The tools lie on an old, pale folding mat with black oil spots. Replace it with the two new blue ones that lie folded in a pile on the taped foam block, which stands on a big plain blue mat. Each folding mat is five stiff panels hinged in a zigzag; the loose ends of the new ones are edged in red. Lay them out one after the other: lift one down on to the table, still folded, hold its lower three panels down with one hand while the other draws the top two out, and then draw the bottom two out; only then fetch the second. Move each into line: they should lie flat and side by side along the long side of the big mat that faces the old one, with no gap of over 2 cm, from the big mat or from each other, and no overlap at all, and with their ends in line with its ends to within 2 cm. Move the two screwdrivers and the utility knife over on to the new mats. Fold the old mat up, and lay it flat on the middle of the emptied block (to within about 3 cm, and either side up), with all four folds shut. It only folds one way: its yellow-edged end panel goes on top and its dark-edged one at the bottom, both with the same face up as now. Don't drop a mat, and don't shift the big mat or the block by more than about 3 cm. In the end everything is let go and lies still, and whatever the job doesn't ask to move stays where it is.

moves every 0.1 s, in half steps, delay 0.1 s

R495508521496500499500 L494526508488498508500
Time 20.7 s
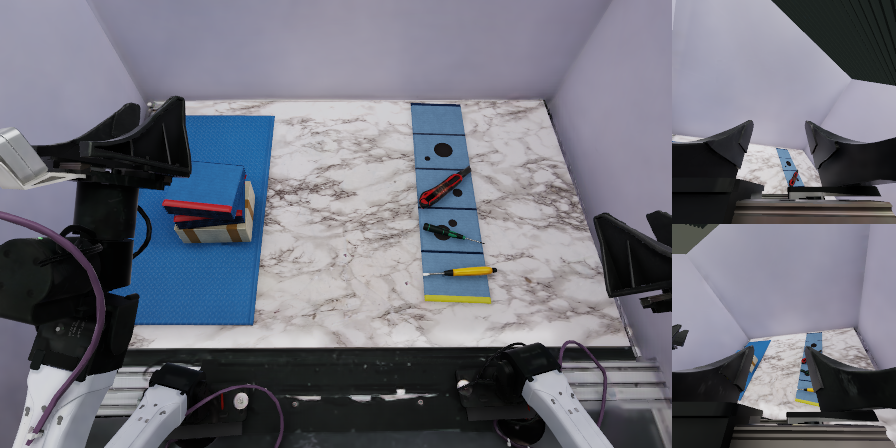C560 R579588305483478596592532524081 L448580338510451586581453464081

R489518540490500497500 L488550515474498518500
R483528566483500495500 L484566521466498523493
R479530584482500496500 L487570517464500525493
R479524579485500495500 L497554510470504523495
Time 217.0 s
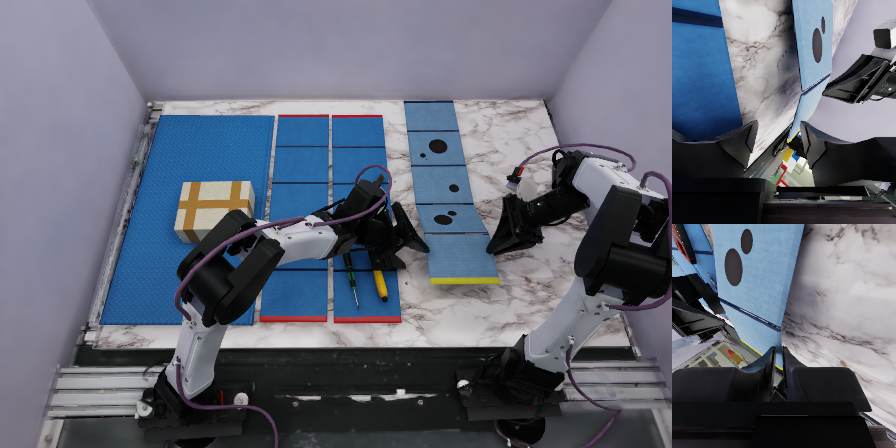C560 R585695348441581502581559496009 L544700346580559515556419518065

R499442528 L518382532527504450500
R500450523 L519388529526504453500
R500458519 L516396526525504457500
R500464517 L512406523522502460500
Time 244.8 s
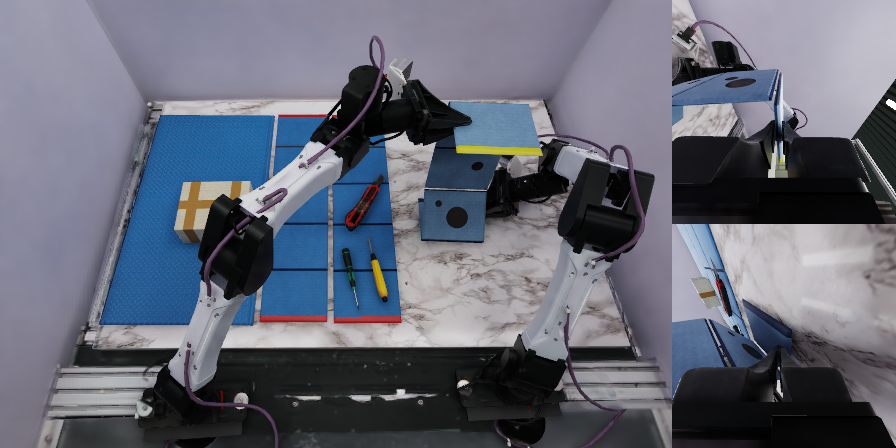C560 R584708378426564518565576496000 L559632380598501522501400500008

R503506501 L498536505498504505493
R503506501 L498536505498504505493
R503506501 L498534505495502504493
R502506499 L498528505495502504493
R502506499 L497518503
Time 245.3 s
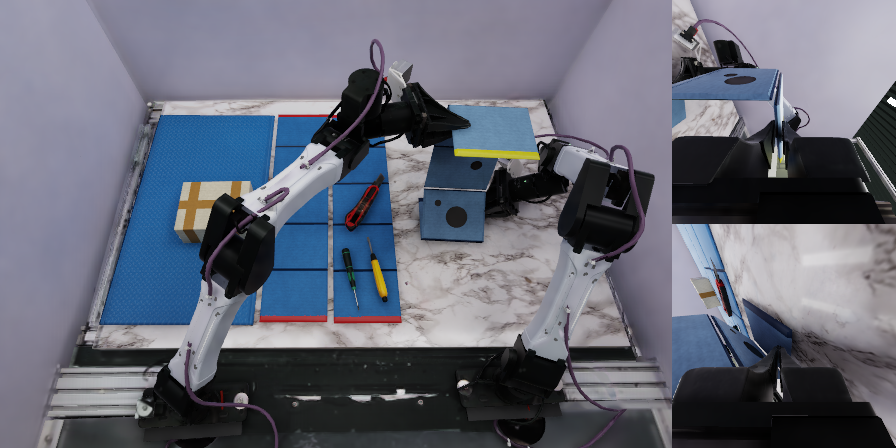C560 R584708378426564518565576496000 L559634380598501520501400499008

R502506499 L497512503
R502506499 L499508503
R502506499 L499506503
R504506499 L499506503
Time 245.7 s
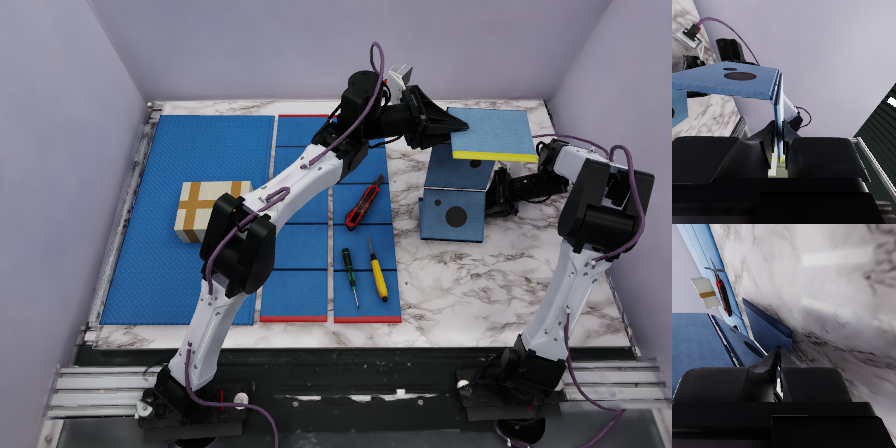C560 R584708378426564518565576496000 L559636380598501520501400500008

R504506499 L499506503
R502506499 L499504503
R502506499 L499504503
R502506499 L499504503
R502506499
R502506499
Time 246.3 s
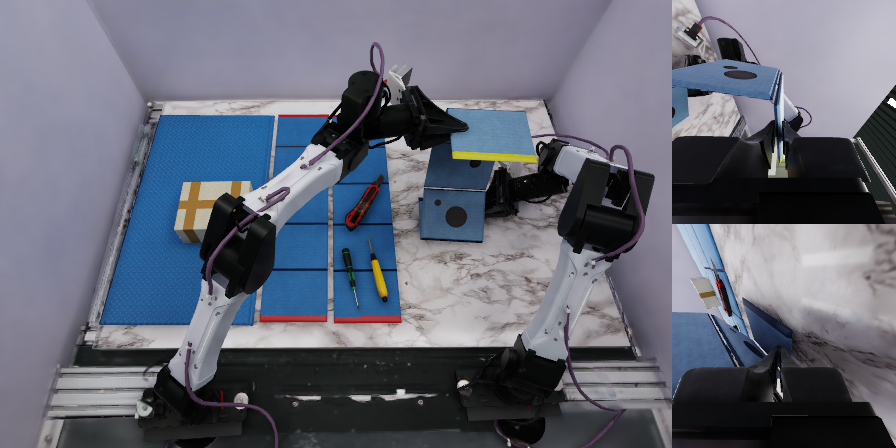C560 R584708378426564518565576496000 L558636380598502520502400501008

R502506499
R504506499
R504506499
R502506499 L497498473
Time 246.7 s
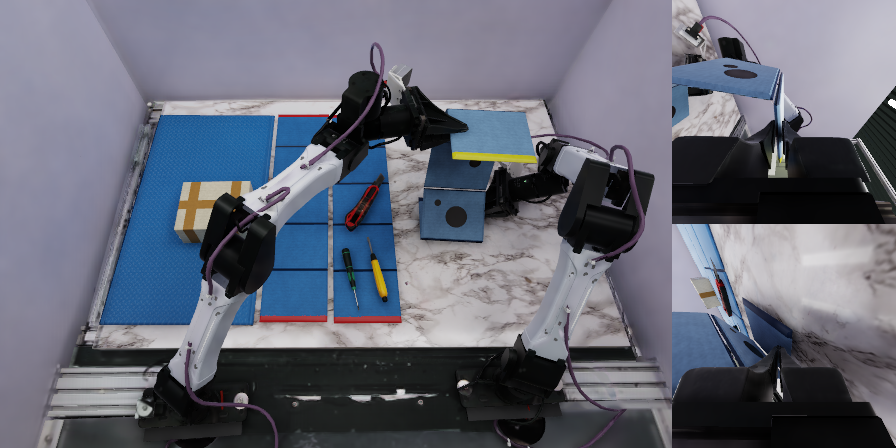C560 R584708378426564518565576496000 L558637380598502519502400501008

R502506499 L497496444
R502506499 L493490415
R504506499 L495444396510500492492
R506506500 L491404391520498484492
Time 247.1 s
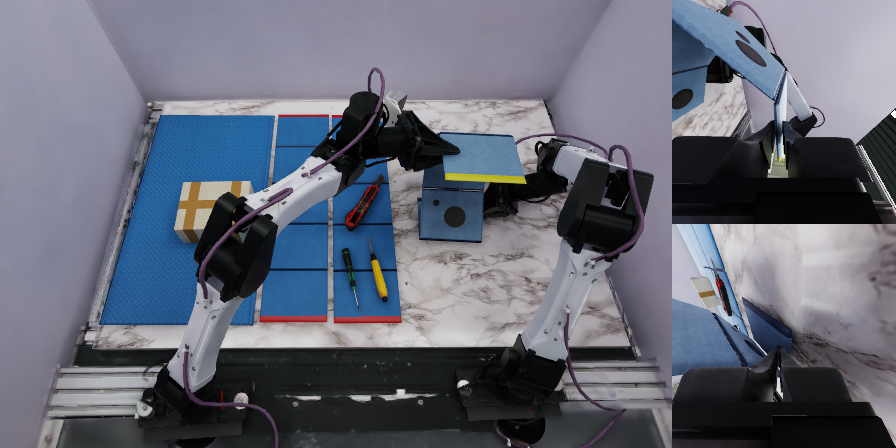C560 R583708378426564518565576497000 L557650374598511518510401511009

R506506500 L491394393524496483492
R506506500 L492410395523496481492
R506506500 L496430399520494484492
R506506500 L498450410517494483492
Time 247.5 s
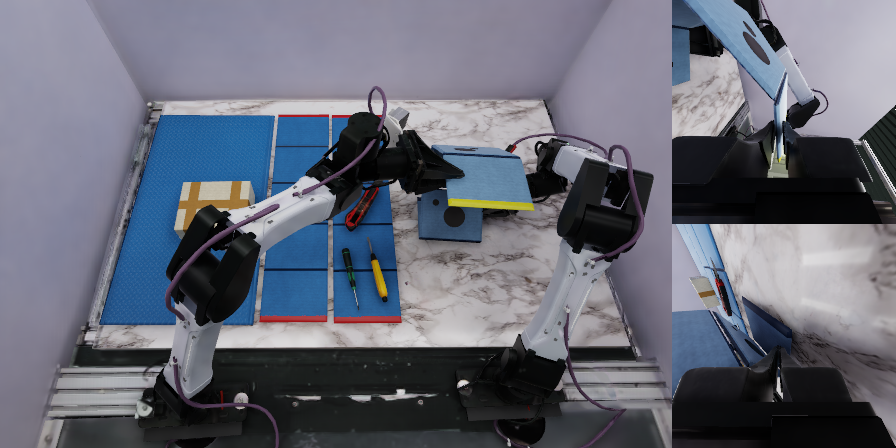C560 R583708378426565518565576497000 L556646359598511518510401509009

R506506500 L498456424517494483492
R506506500 L499456437517494483492
R506506500 L500448460517494483492
R506506500 L502446463517494483492
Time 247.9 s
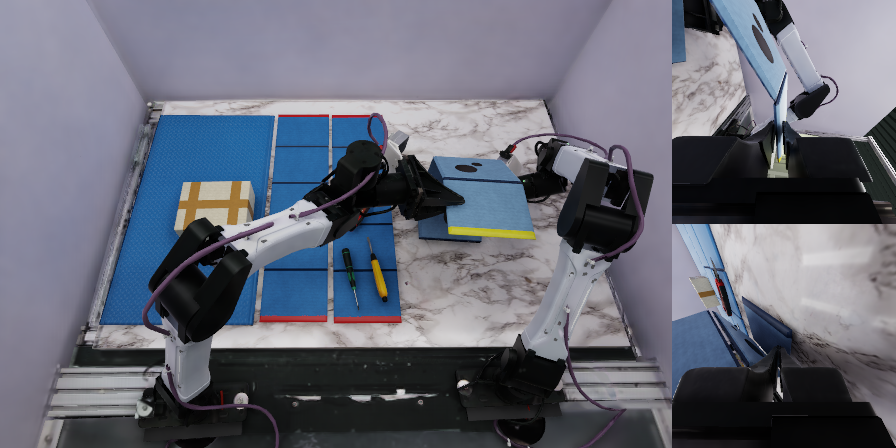C560 R583708378426565518565576497000 L555649348598511518510401509009

R506506500 L501444468517494483492
R506506500 L502446463515494484492
R506506500 L501444466515496484492
R506506500 L502442470515496484492
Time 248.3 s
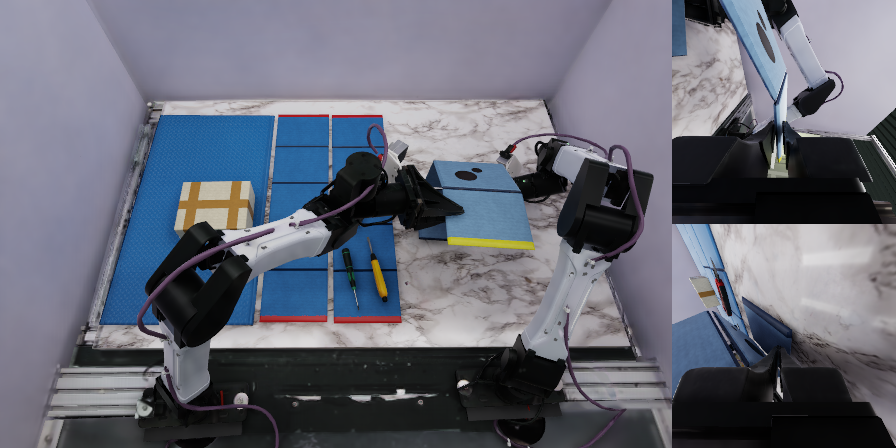C560 R583708378426565518565576497000 L555652345598511518510401508009

R506506500 L502442470515496484492
R506506500 L502444470515496484492
R506506500 L501444468515496484492
R506506500 L501442474515496484492
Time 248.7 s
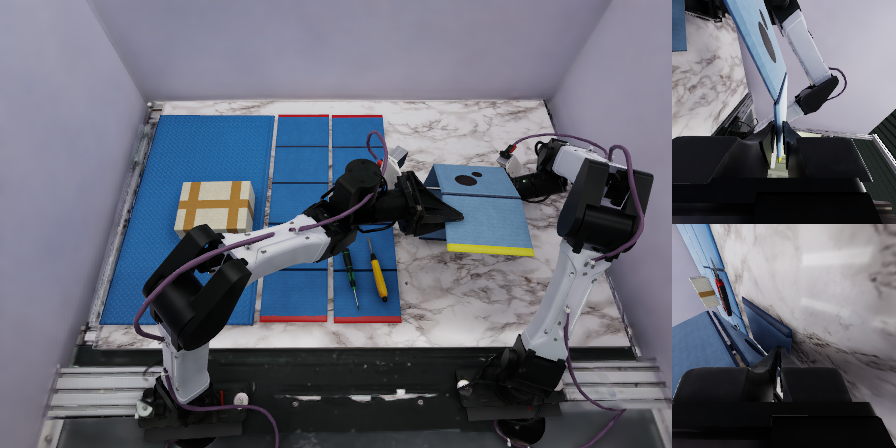C560 R583708378426565518565576497000 L555653343598511518509401508009

R506506500 L503438478515496484492
R506506500 L502436482514496485492
R506506500 L503436484514496485492
R506506500 L502436482514496485492
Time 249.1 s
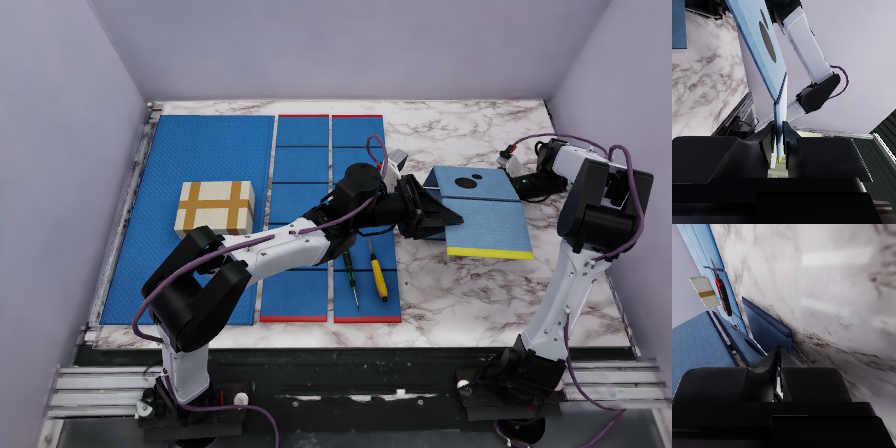C560 R583708378426565518565576497000 L555653342598511518509401507009

R506506500 L503436484514496485492
R506506500 L503440484514496485492
R506506500 L503450490511498488492
R506506500 L502474495506498494493
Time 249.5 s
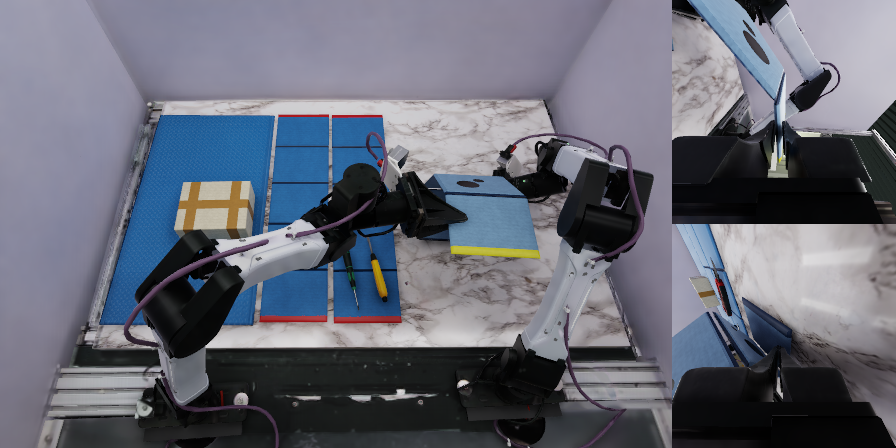C560 R583708378426565518565576497000 L555647340598505520505400503008

R506506500 L502496499
R506506500
R506506500
R506506500
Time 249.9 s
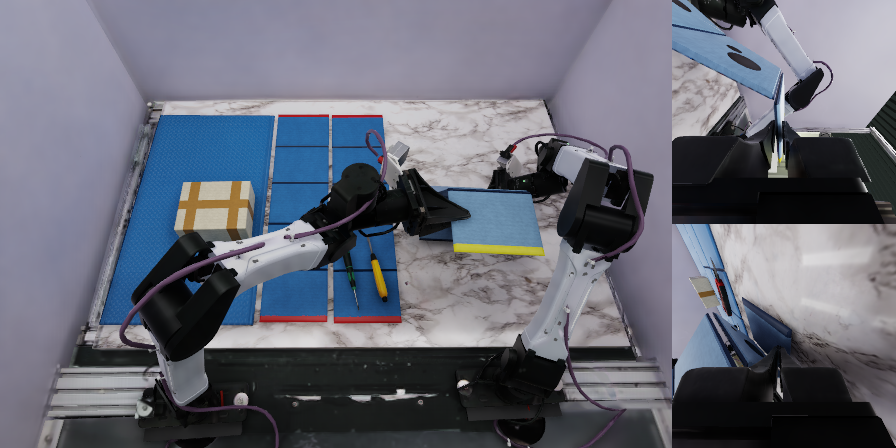C560 R583708378426565518565576497000 L555645340598503521503400501008

R506506500
R506506500 L502504499
R506506500 L502504499
R506506500 L500504500
R506506500 L500504500
R506506500 L502504499
R506500500 L502504499
R506492498
R506486500
R508480499 L502504499
R523474498 L502504499
R537468497
R550462493499502503514 L500512506
R553454488497504510507 L500520513
